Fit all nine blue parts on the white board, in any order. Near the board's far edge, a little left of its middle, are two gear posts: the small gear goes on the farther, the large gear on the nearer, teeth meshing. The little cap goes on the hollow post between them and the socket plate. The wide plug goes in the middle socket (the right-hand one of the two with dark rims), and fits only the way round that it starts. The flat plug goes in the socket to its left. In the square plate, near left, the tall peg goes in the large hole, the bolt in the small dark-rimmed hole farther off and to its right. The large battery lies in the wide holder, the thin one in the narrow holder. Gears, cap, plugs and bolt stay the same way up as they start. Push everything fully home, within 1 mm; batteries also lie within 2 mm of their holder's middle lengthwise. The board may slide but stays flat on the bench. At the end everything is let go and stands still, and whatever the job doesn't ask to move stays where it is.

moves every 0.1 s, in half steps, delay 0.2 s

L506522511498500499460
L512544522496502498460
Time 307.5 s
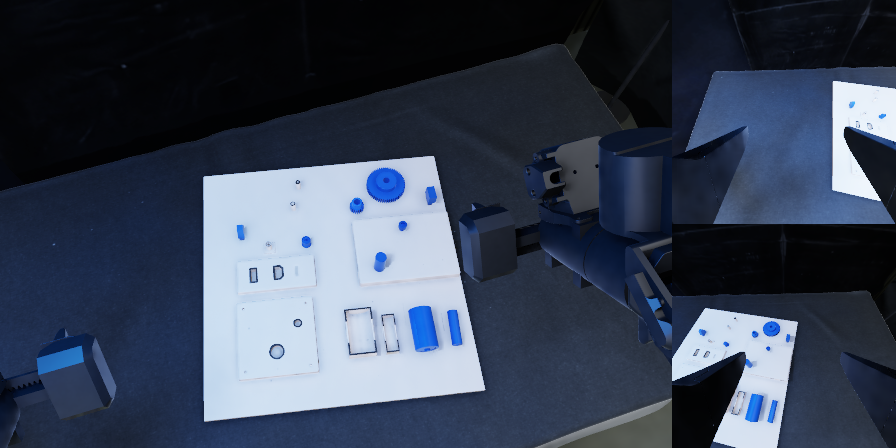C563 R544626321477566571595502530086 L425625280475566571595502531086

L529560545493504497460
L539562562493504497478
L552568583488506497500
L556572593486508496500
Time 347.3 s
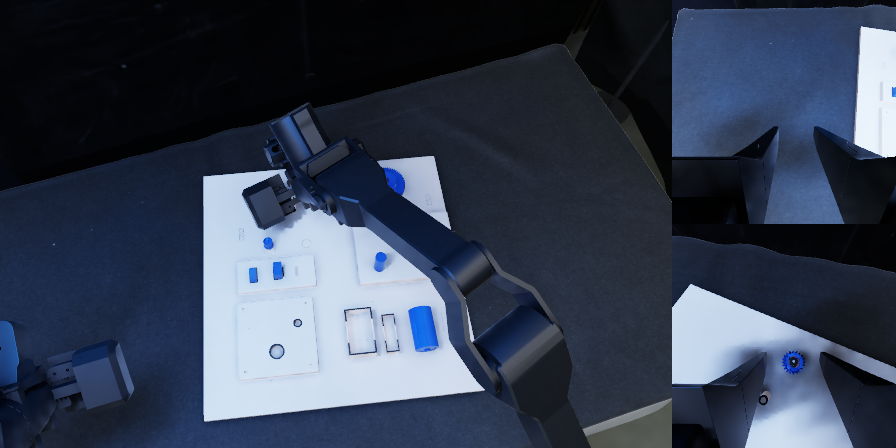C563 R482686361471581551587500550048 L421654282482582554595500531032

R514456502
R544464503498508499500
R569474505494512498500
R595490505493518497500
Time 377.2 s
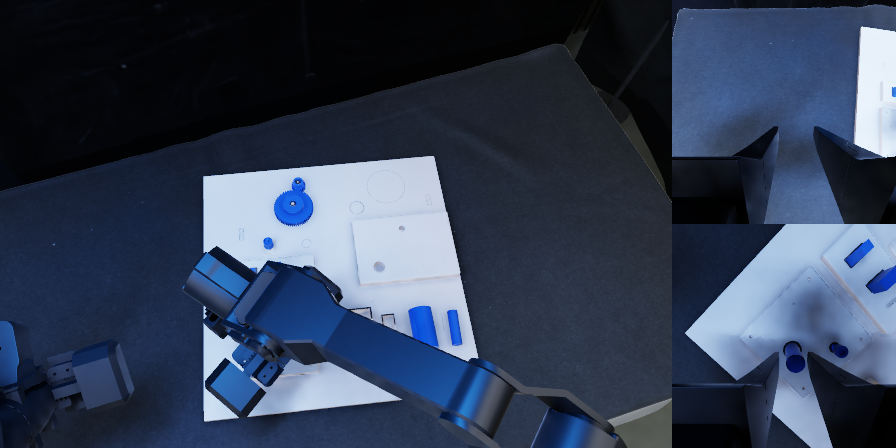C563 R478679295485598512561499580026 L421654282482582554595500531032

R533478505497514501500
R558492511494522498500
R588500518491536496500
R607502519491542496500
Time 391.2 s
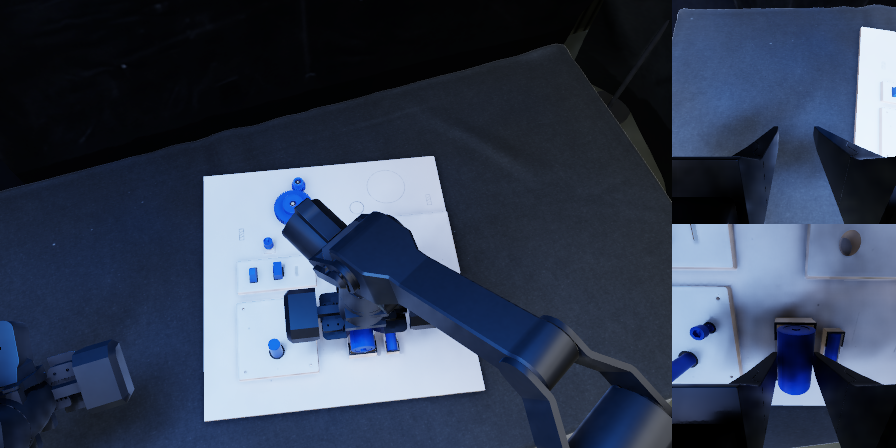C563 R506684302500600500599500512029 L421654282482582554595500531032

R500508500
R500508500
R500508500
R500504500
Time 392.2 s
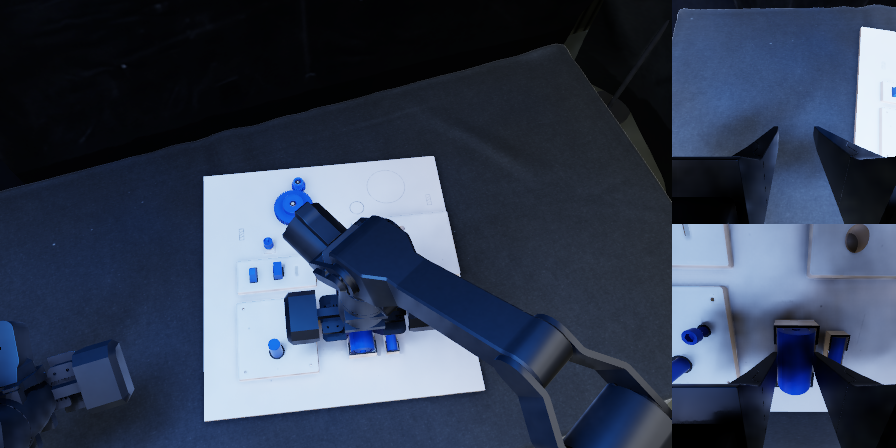C563 R506686302500600500599500512031 L421654282482582554595500531032

R500500500500500500510
hold
R500492500
R501482498
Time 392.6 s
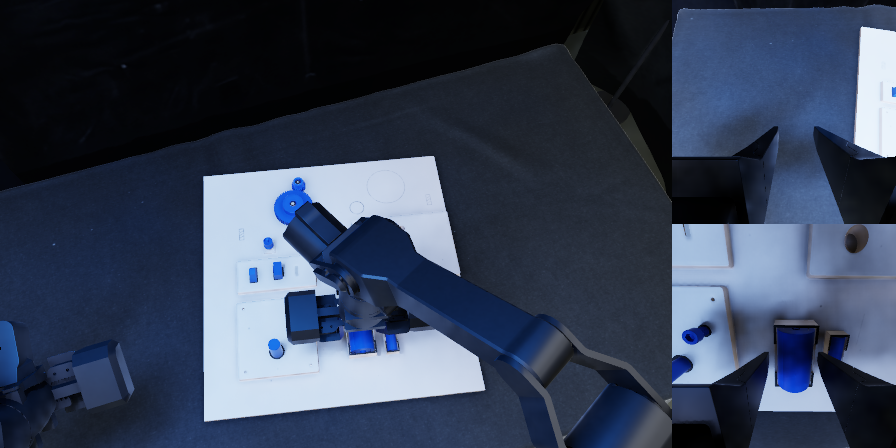C563 R506686302500600500599500512044 L421654282482582554595500531032

R502460496504498500500
R505448489508496501500
R509436480522488505500
R511432468533482509500
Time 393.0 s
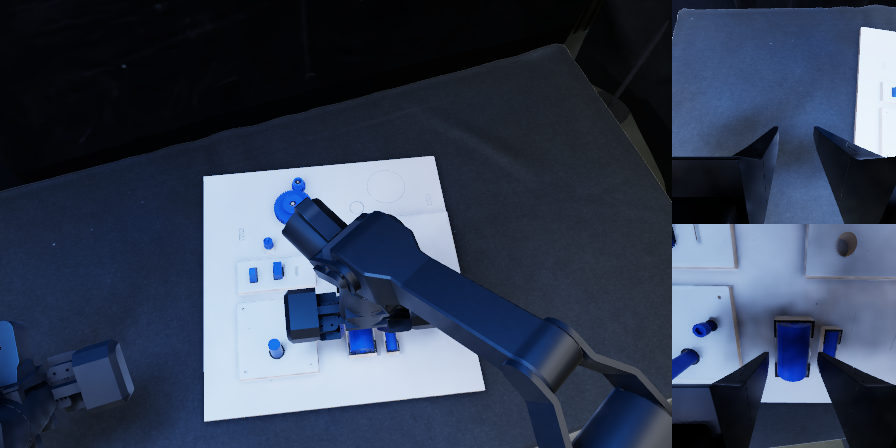C563 R507678301499600504599500514044 L421654282482582554595500531032

R516436461541478511500
R517440459543478512500
R515456463537480509500
R511468468532482507500
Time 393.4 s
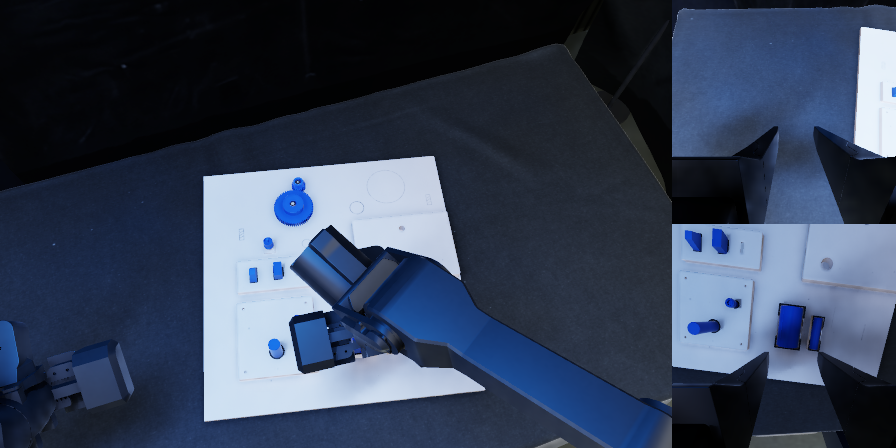C563 R509667294491596527596501528044 L421654282482582554595500531032

R508484482520490504500
R506494492510496502500
hold
hold
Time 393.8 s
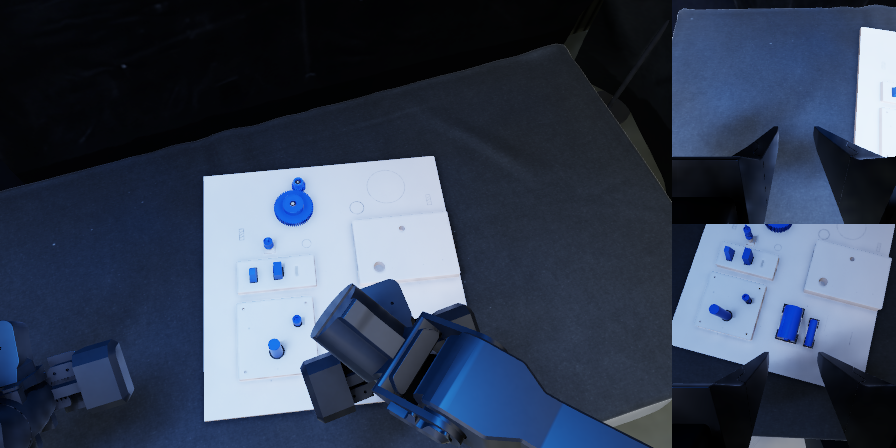C563 R511662290485590540593499536044 L421654282482582554595500531032

hold
hold
hold
hold
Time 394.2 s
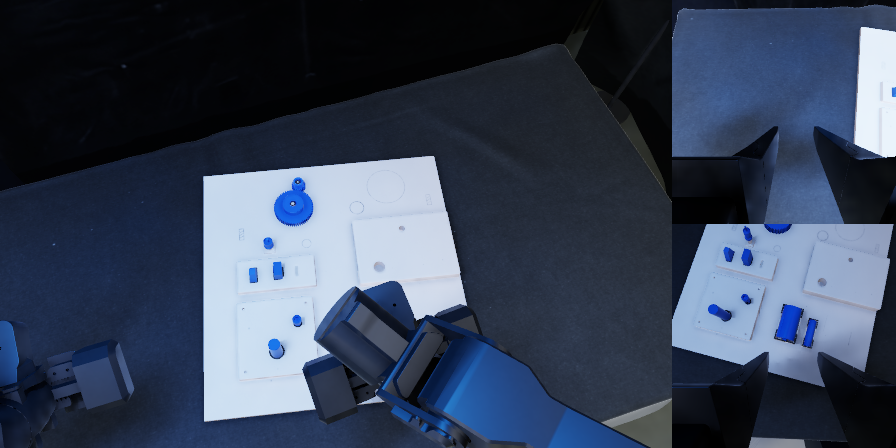C563 R511662290485590540593499536044 L421654282482582554595500531032

hold
hold
hold
hold
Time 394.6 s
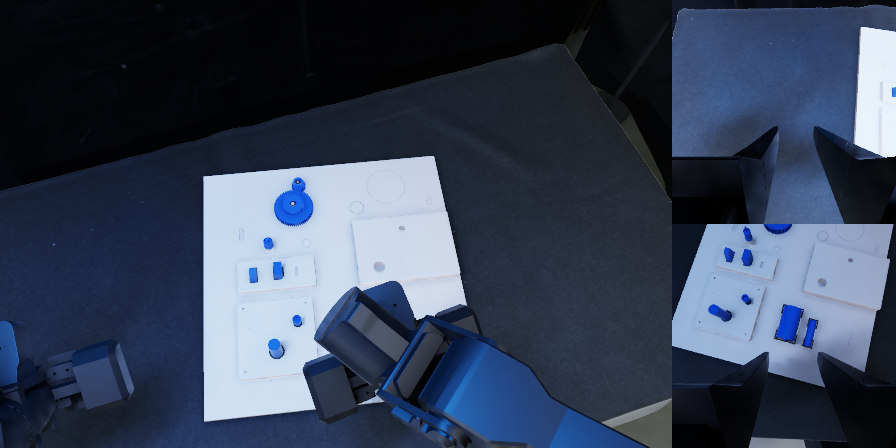C563 R511662290485590540593499536044 L421654282482582554595500531032

hold
hold
hold
hold
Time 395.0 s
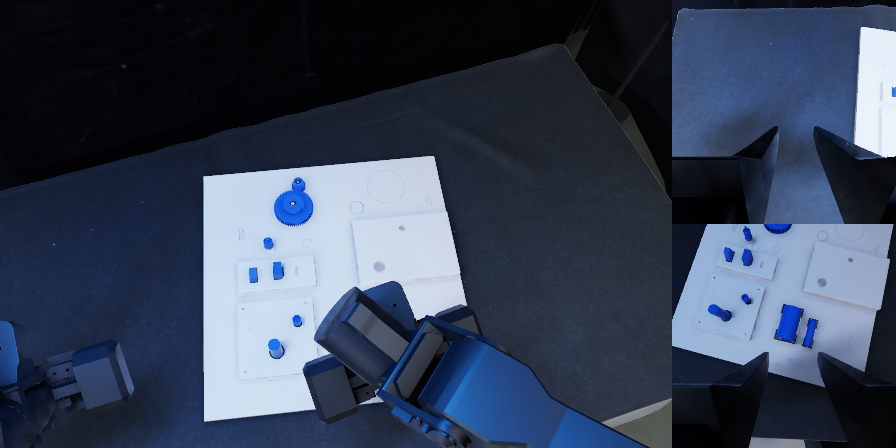C563 R511662290485590540593499536044 L421654282482582554595500531032

hold
hold
hold
hold
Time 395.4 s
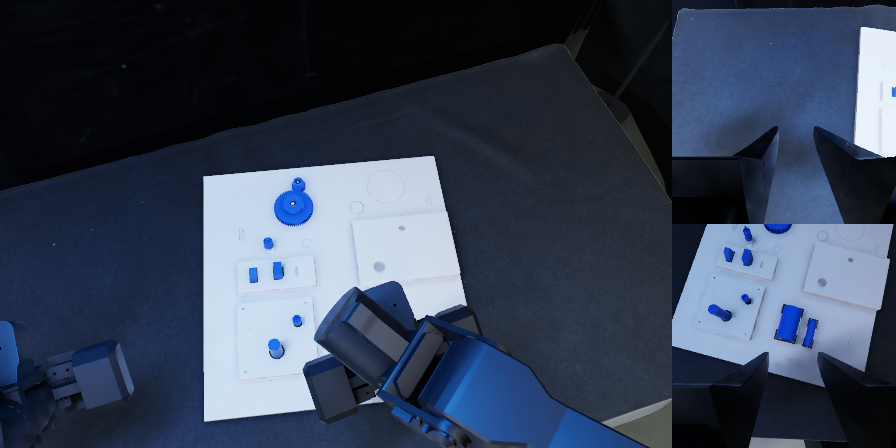C563 R511662290485590540593499536044 L421654282482582554595500531032

done
